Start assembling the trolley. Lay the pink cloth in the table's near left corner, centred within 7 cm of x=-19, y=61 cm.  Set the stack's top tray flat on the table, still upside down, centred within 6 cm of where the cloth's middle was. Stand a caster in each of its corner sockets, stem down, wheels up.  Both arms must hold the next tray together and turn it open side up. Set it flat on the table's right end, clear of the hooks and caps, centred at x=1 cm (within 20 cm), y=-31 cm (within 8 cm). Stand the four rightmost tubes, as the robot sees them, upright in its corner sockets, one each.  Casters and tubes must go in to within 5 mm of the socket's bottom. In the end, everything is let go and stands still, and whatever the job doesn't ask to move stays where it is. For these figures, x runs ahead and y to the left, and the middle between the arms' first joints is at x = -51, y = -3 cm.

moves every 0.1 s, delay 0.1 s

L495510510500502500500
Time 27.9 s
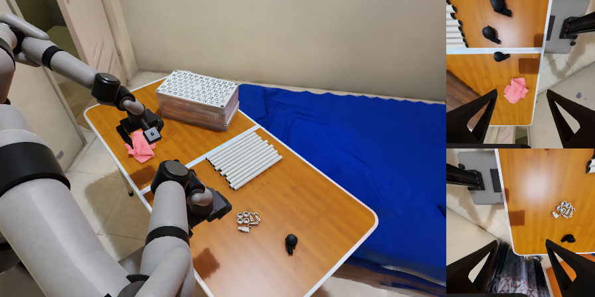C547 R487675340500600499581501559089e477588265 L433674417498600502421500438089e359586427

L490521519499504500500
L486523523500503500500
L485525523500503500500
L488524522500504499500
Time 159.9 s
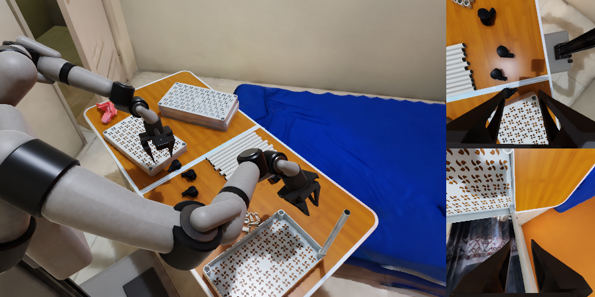C547 R561676353550581469574478563036e487606300 L448686408514594468410499457057e359603429

R479514524515512503500
R480513525515512503500
R480513525515511503500
R479513525515511503500
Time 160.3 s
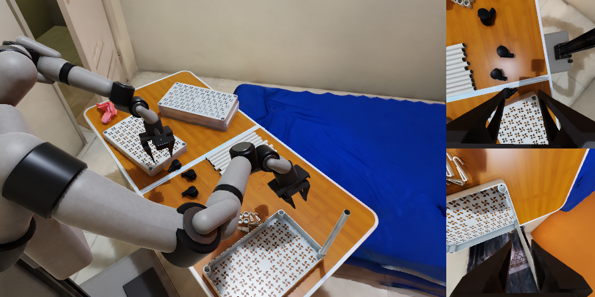C547 R554679361544587479584468543036e486612303 L448686408514594468410499457057e359603429

R480514524515512502500
R479514525515512502496
R478514525515511503500
R478514525515511503500
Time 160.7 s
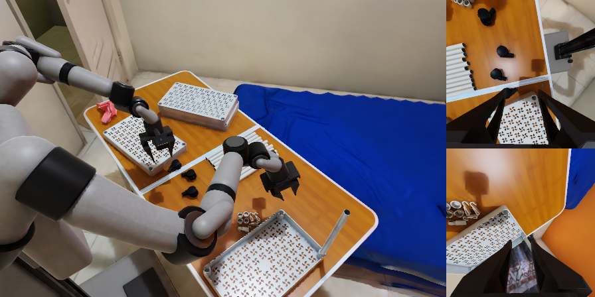C547 R549683369542590490590461520033e484620306 L448686408514594468410499457057e359603429

R479514524515512503500
R478515525515512503500
R477514526515511503500
R477514526516511503500
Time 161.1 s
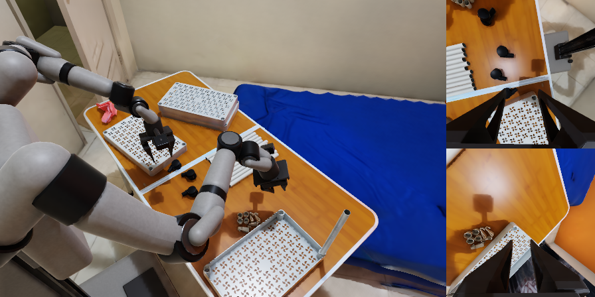C547 R542687379541591504591460492032e479633311 L448686408514594468410499457057e359603429

R477514526516511503500
R478514525515511503500
R477514526515511503500
R479511526516512502500
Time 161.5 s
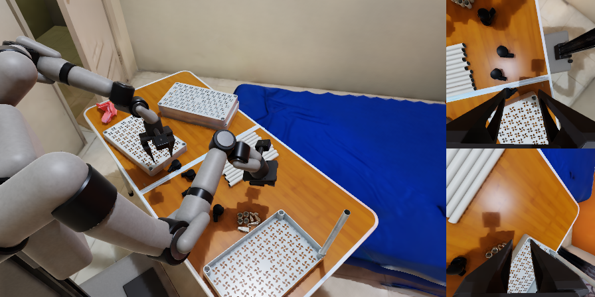C547 R537691386541590515589464471032e471644316 L448686408514594468410499457057e359603429

R478511526516512502500
R477512527516511503500
R478511528516511503500
R480509527516512502500
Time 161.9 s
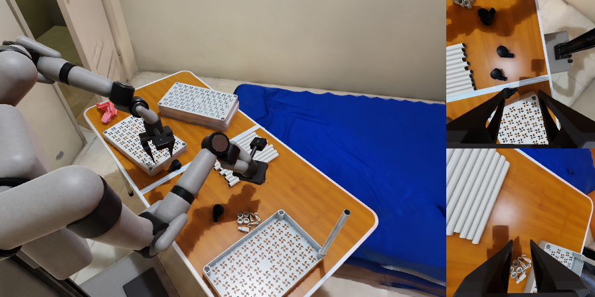C547 R530695395544586526581475447032e453655326 L448686408514594468410499457057e359603429

R480509528516512502500
R481508526515510502495
R484506522514509502495
R487504519512507502500
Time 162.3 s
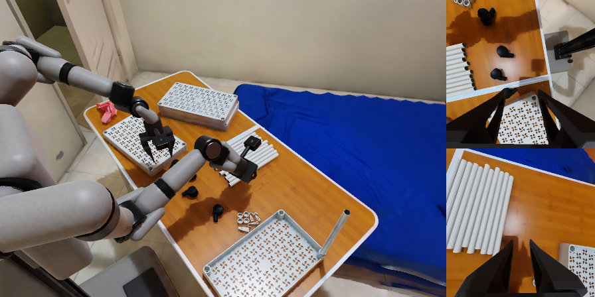C547 R525698402548581533572485433028e440658334 L448686408514594468410499457057e359603429

R491502513507504501500
R493501511506503501500
R494500512507503501500
R493501512507503501500
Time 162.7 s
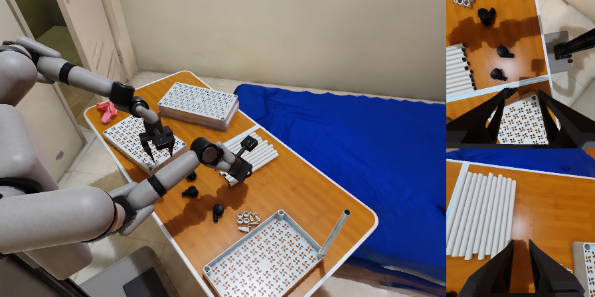C547 R522700406550578537567492426027e433658338 L448686408514594468410499457057e359603429

R494501510506503501500
R495501509505503501500e499501499
R495500509505502501500e502501497
R496501508504501500500
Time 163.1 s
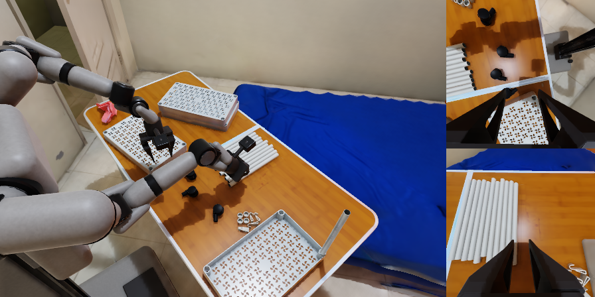C547 R520701408551576539563497423027e431658340 L448686408514594468410499457057e359603429

R496501509504501500500
R495501508503501501500
R495501507
R498498506e504501497
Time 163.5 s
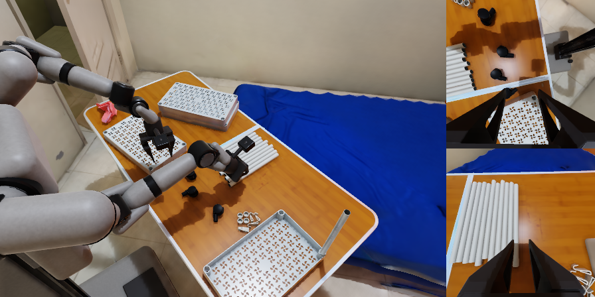C547 R520701409553575540562498421027e430658339 L448686408514594468410499457057e359603429

R498498506e504501497
R499500504
R498499505
R498499503
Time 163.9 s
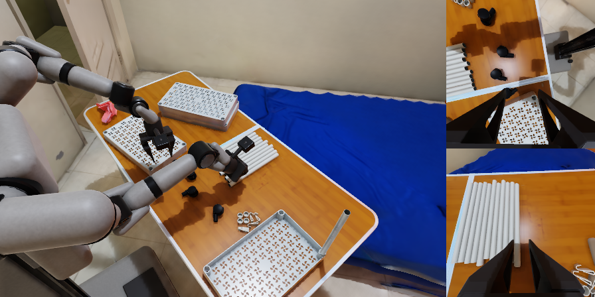C547 R519702409552575540562499421027e431658339 L448686408514594468410499457057e359603429

R500499502
R500498502
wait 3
R509507510
R518515517
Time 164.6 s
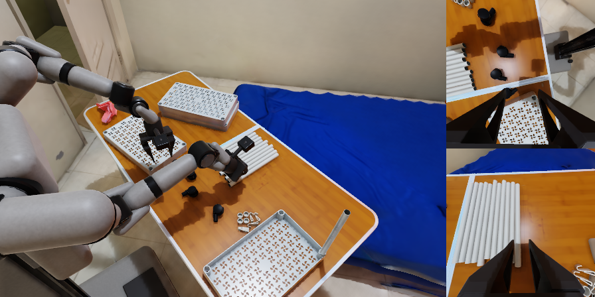C547 R520703411552575541562500422027e432657340 L448686408514594468410499457057e359603429

R515511511
R513504512
R515506514501502499500e523486507
R515510512e525485506
